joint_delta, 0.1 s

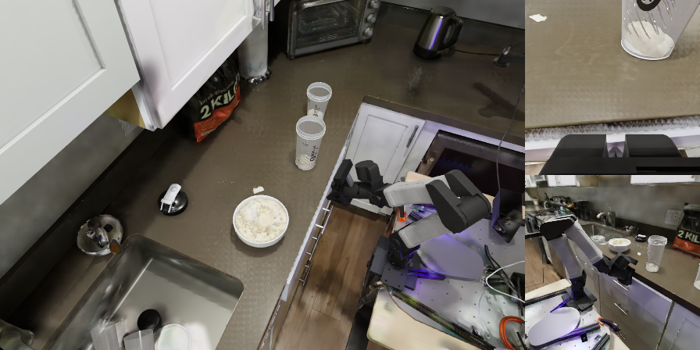R joints -35 74 18 18 -25 -19, 272 -120 -79, 83 -6 -56, -7 -100 2, 0. Camera 199 600 928, 26 -56 -79, -90 -43 0

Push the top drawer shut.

R504535513541472502500
